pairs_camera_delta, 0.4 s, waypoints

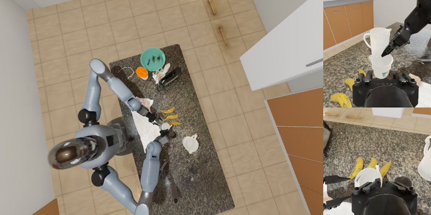R 59 196 1110, 37 -28 88, 58 82 2, 6. L -7 139 1105, 67 54 51, -57 82 -10, 44. Camera 1329, 0 -13 -99

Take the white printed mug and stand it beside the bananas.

R: rotation rx=+0.0 ry=-0.1 rz=-0.1 grip=-6 | L: position x=+5 y=+7 z=+5 rotation rx=+0.0 ry=-0.1 rz=+0.2 grip=+40
